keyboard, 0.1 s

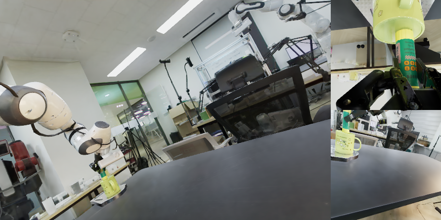R -480 107 999, -54 65 54, -72 -3 -69, 30. Camera 261, 2 -5 100, 90 44 0

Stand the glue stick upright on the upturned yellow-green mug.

> x29
